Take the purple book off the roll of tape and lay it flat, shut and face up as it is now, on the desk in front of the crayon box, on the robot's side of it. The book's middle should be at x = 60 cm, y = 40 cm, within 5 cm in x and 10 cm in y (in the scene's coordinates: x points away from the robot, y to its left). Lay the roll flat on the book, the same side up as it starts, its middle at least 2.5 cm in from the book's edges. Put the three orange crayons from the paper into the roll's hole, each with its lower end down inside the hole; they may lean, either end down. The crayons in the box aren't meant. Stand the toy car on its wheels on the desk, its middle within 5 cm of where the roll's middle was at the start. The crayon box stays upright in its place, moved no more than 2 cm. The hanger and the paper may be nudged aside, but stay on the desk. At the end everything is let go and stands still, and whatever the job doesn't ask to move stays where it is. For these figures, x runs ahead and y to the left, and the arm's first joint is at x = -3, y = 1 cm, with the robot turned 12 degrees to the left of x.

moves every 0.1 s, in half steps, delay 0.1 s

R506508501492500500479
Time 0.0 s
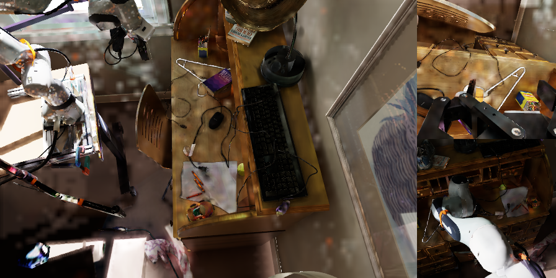C564 R430744482504598518478484596083e312654447

R511516502482500500479
R521530503466500502482
R532538505453500501491
R549548509440500500500
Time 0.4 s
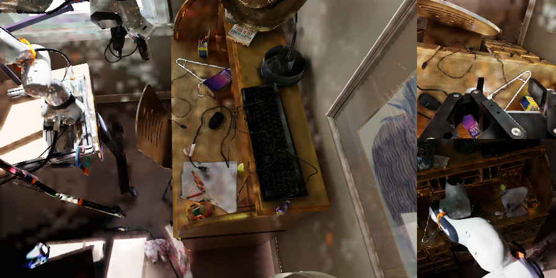C564 R430747482503600509478492597062e314654449

R562556510434498499500
R570562510429496494500
R572566510426494493500
R572566510425492489500
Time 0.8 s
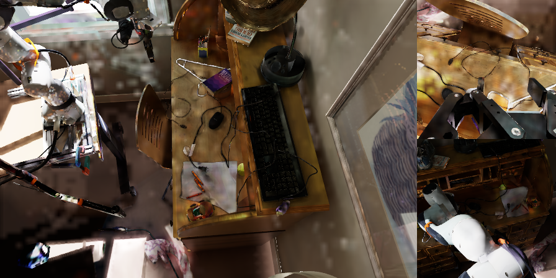C564 R435756483506597476475525594062e325655455

R575566511427488487500
R577564513429482480500
R577564513430478475500
R577566514436472472500
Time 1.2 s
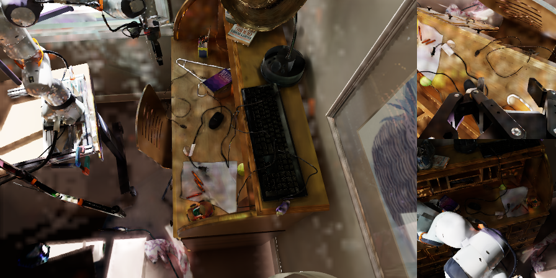C564 R444767484517581444471559575062e341659463

R578566516439466469500
R578566518447460467500
R578566518451454466500
R578566516459448467500
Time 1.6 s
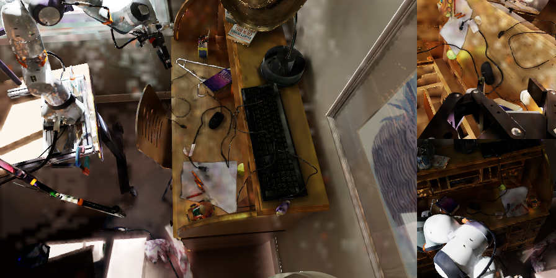C564 R453779486540557429469582548062e353666472

R574568515463442468500
R569570514473436472500
R566572517480432476500
R562572518490428482500
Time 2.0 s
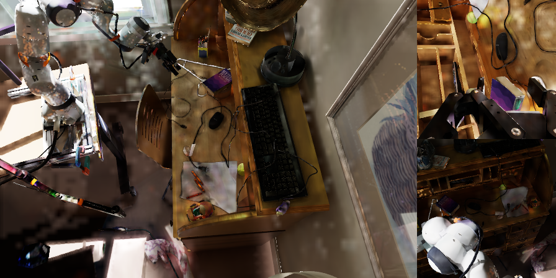C564 R466791489572534439472594519062e362674478

R558572517495428487500
R551566517501432494500
R545562516503436497500
R540554513504446501500
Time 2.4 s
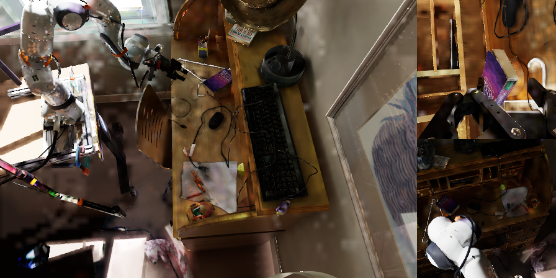C564 R473801491590528465473596507062e367678479

R534546513505452503500
R527538510505464503500
R523530511505470503500
R519518510505480503500
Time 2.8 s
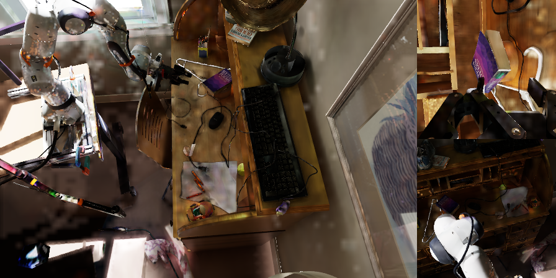C564 R478808492595528489472596501062e371681476

R517510510504488501500
R514504509504494501500
R512502507
R512502505
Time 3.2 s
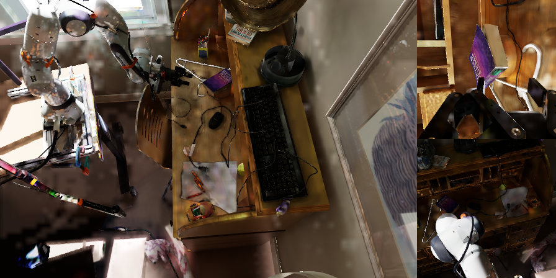C564 R478809493596529493471596500062e372682476

R512502505
R511502502
R508502498
R503502497
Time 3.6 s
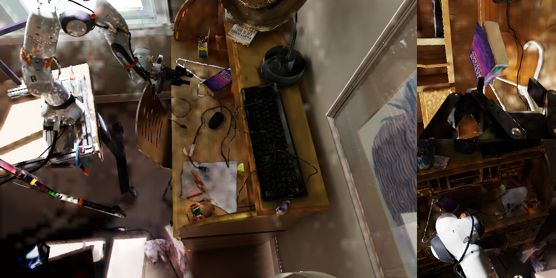C564 R479809494596529494471596501062e373682476

hold
hold
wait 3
R520506497499494496500
R542514494500490492500
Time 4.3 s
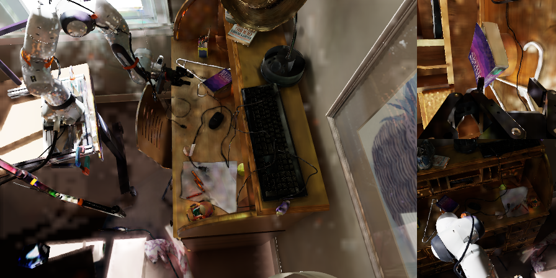C564 R480810493596529495471596501062e373683475

R567522488499486488500
R584528482501486485500
R589526487499490488500
R591524495500494490500e541564517
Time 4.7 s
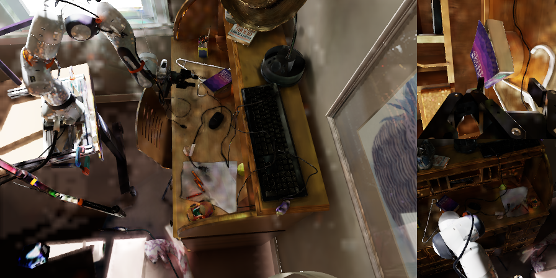C564 R488812492597526502474597499062e377687475

R581516505500498492500e530556524
R571512514
R546508520
R526506516
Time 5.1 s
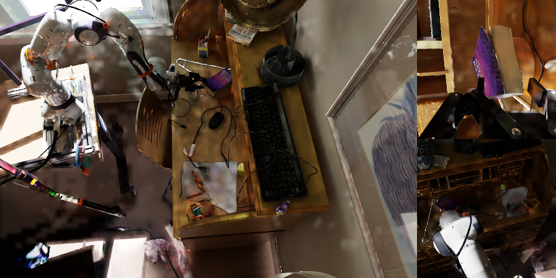C564 R499814490597522503478598499062e382694475

R513504511
R506502509
R504500507
R502498508
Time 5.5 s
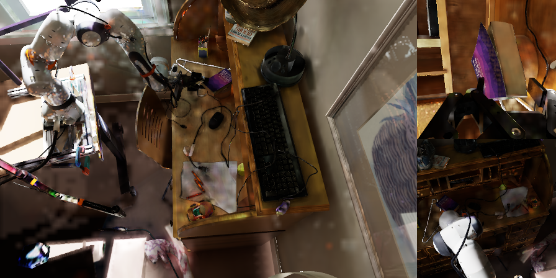C564 R501815491598522503478598499062e383696476

R501498506
hold
hold
hold
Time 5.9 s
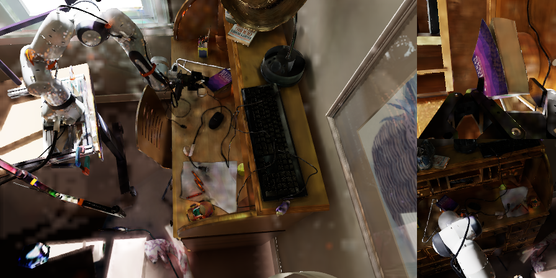C564 R501814492598522504478598499062e383696477

hold
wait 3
R500500498500500500460
R500500498500500500460
R500500498500500500460
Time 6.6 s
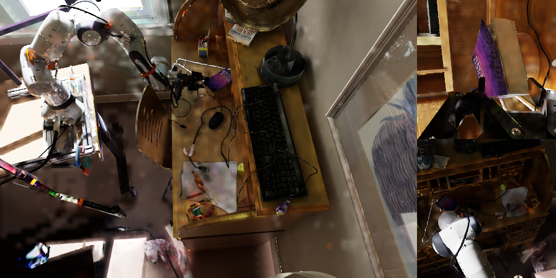C564 R501815492598522504478598499050e383697477

R500500498500500500460
R500500500500500500460
R502498500500500500466
R500498500500500500467
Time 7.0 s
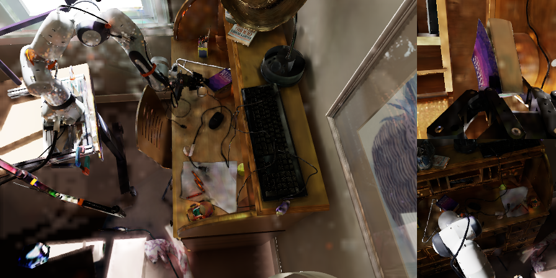C564 R502815492598522504478598499033e383697477

R500500498500500500467
R500500498
R498500499
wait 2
R496482499501500494490
R492466500501500487490
R469446501501502479490
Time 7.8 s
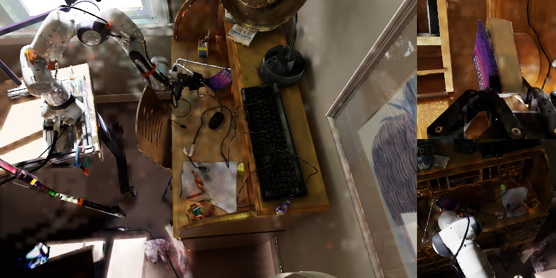C564 R502814492598521504479598499032e382696477

R443432503501502477468e459454526
R392434513500506482470e438432533
R353434521501508485471
R327428543501508487471
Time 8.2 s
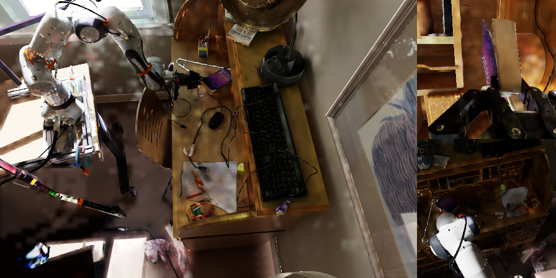C564 R496810493599513502487599499029e380694480

R316424556499508488471
R317422570500508490490
R322424581497508488490
R333428593495508489490
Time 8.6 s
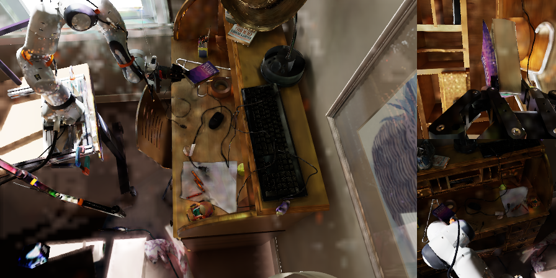C564 R469806505599511498489599503028e368685487

R343434601493508489490
R367448616491508490490
R386460628491506488490
R421478642491506488490
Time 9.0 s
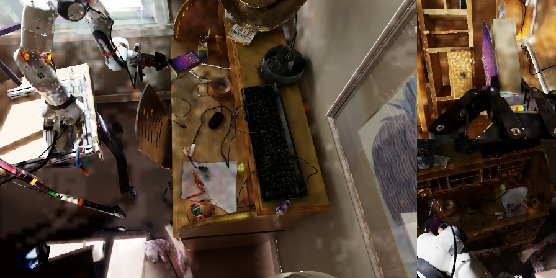C564 R449803521599510495490599503028e360681493

R450496654493506487490
R478516659493508489490
R495532660491508490490
R503540643491510490490
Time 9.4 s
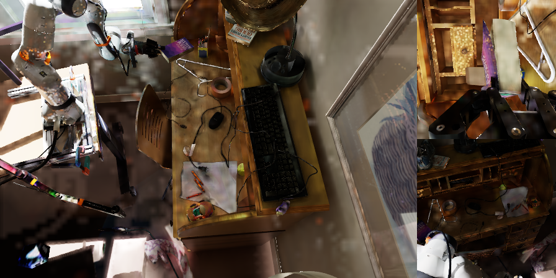C564 R439803544600508495492600503028e355686502

R504540631491510490490
R507550605491510490490
R506558585492508492490
R506568552492508492490
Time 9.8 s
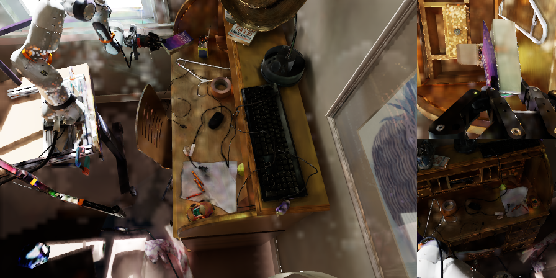C564 R439810564600507494493600503028e357699511

R506576525494508491490e500598545
R506564509494508491490e498582535
R507550503494506491490
R505530503495506489490
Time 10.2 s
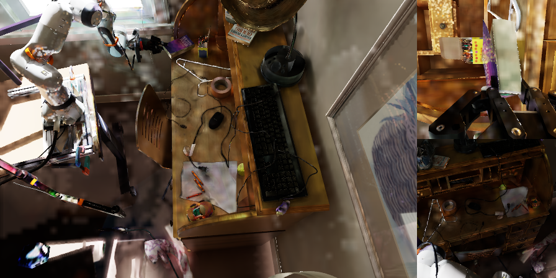C564 R439825568599508493493600501028e358711516

R505518503497504488490
R503504505498504490490
R501500504498504492490
R500498502499502494490
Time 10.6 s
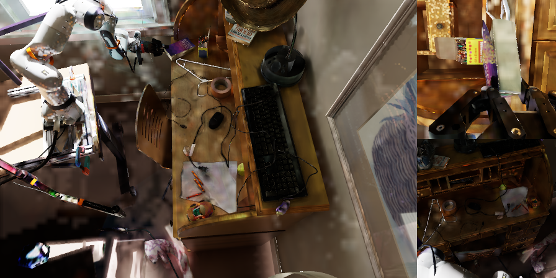C564 R440827568600505492495600501028e358716518

hold
hold
R498496500
R498496500
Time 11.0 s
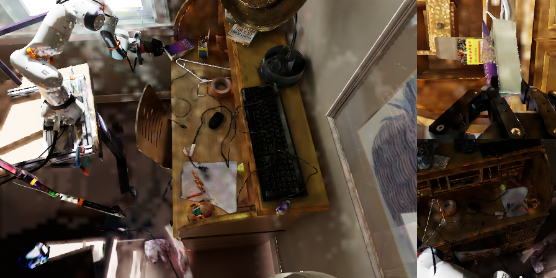C564 R440827568600504492496600501028e358717518

R498496500
R498494499
R498494499
R498494499
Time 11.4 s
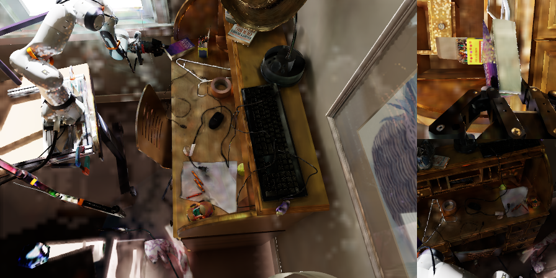C564 R440828568600503491497600500028e358718519

R500494500
R502494500
R502494500
R502496500
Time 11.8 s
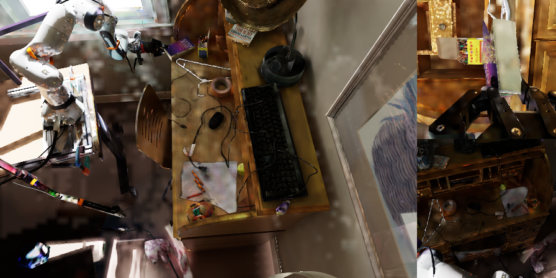C564 R440827568600503491497600500028e357718519

hold
hold
hold
R500498500498500500526
R500498500498500500526
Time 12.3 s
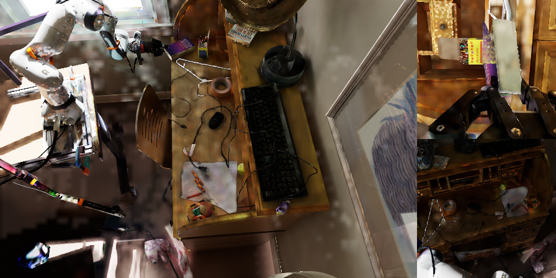C564 R440827568600502491498600500028e357718519

R500498500498500500526
R498502500499500502520
R477504497499500502511
R457504494
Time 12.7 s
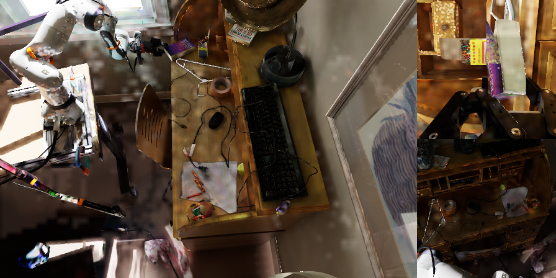C564 R440826568600501491499600500053e357718519

R427502489
R404500484
R418460466511506510500
R440418448523512517500
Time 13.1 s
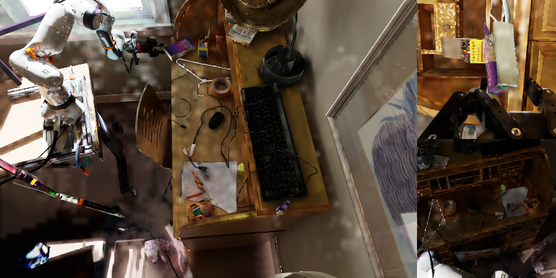C564 R432827568599501490499600499054e355716519

R486374425537520526500
R520346405547524532500
R557360384552526537500
R577382366557526540500
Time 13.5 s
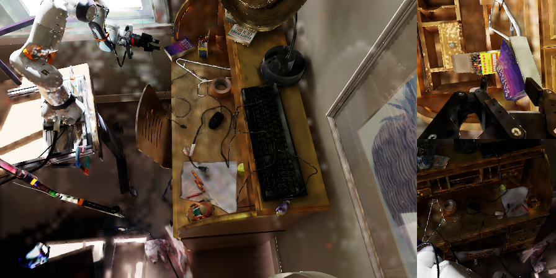C564 R432809560597514479490598518054e355698510

R593416355557526540500
R596444352557528540500
R597460356556528538500
R597466362558528538500
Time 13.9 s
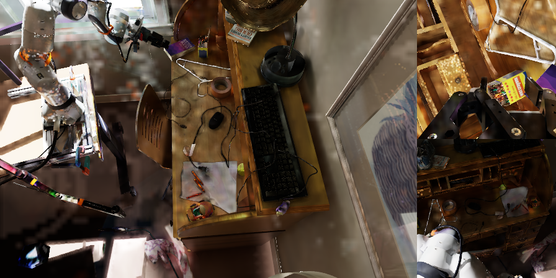C564 R448797543590535472479588542054e358680492

R600474367558530536500
R601478373558530536500
R605488378555530534500
R611498387555528534500
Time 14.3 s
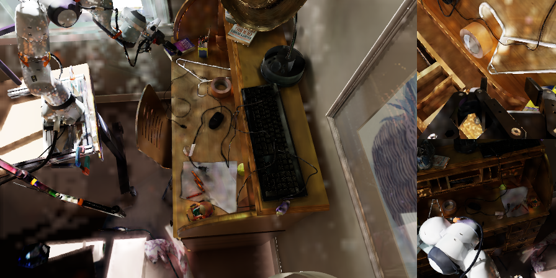C564 R466793522577558471474568568054e361673476

R619512394555526534500
R623524397555526534500
R629544402553526535500
R634558406553524533500
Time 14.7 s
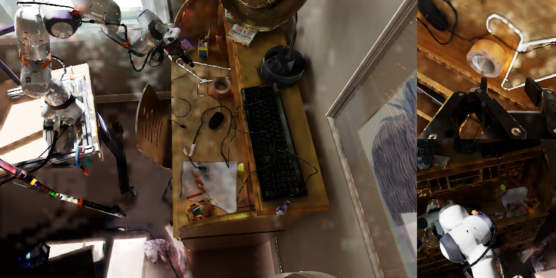C564 R485791500558578479479540590054e369675462

R629568420550522529500
R624568432549520525500e595602416
R611560447544516522500
R599552458539514517500
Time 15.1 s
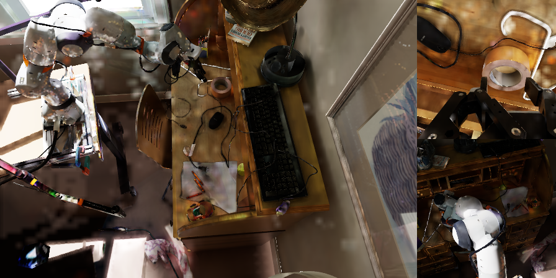C564 R499798486545589489487519597054e378683452

R581540470532512513500
R568534476525510510500
R547522489516506508500
R531514499510502506500
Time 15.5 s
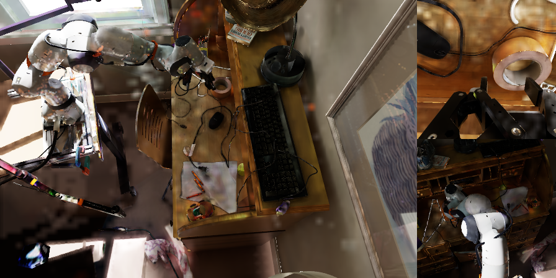C564 R510803479539592499493504600054e385693444

R518508506505500503500
R510506508
R505506505
R505506503
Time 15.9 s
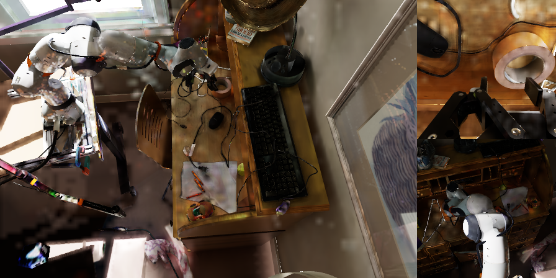C564 R512804479538593501493501600054e387696443

R504506501
R504504499
hold
hold
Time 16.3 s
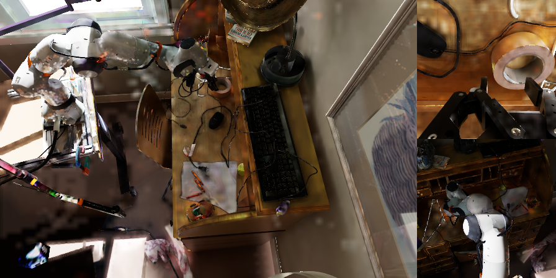C564 R513805480537593502493501600054e388697443

hold
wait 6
R504518501
R511536502
R521560501
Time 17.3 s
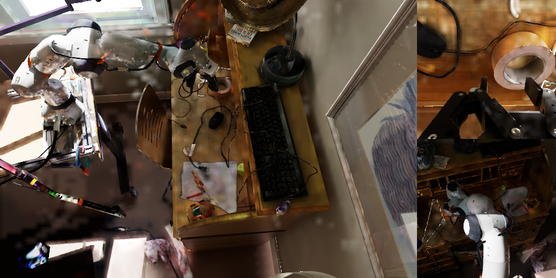C564 R513805479537593502493500600054e388698442

R533578500
R541586500
R546586503
R546572503
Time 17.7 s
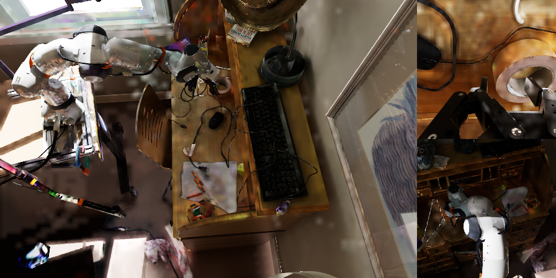C564 R514815479535594503493499600054e391705443

R544560504499500494500
R537536501496500493500
R531520499496500493500
R524506498496498493500
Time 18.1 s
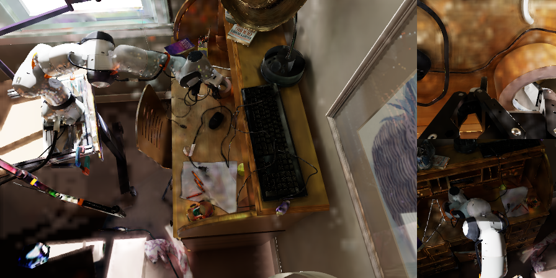C564 R518824480534594504494498600054e395714444

R518500500497498495500
R516498498497498495500
R512500499497500495500
R510502500
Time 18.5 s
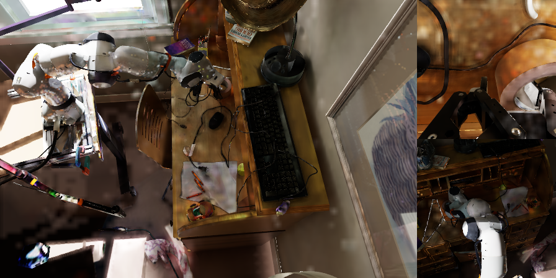C564 R519824480535593504494498600054e395715444

R506504501
R506502501
R504502499
hold
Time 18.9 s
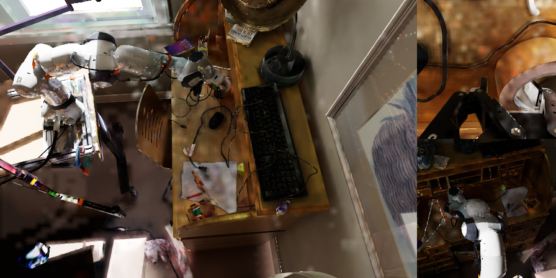C564 R520825480537593503493500600054e395716445

hold
hold
hold
hold
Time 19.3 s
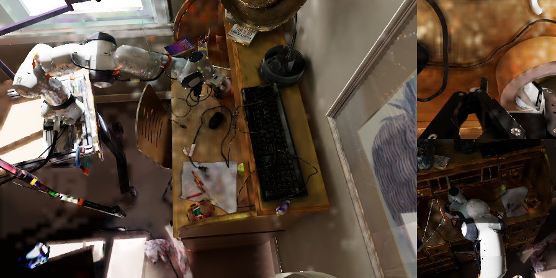C564 R520825480537593502493500600054e395716445

R498498500500500500460
R498498500500500500460
R498498500500500500460
R498498500500500502460
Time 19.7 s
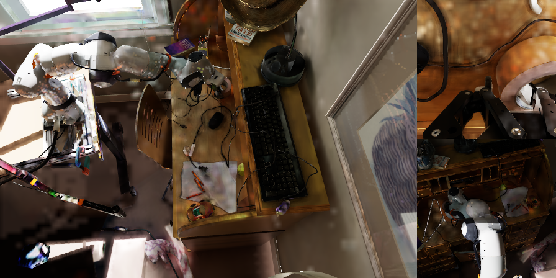C564 R520825480537593502494500600038e395716445

R498500500500498502466
R496500499499498502474
R496500499499498502475
R496500499499498502475
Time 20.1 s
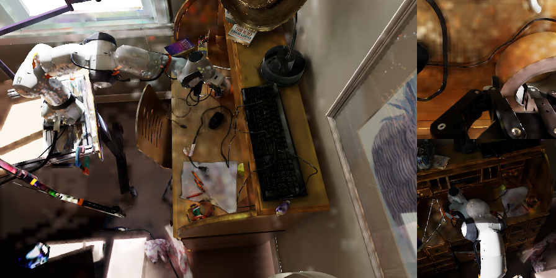C564 R521824480538593502494500600025e395716445

R496500499499498502475
hold
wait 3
R494480499
R490460500
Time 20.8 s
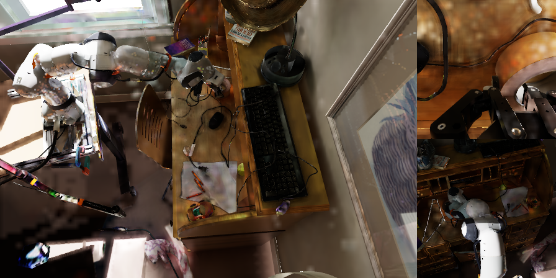C564 R520824480537593502493500600025e395716445

R474434510
R460410520
R422408552
R387412576
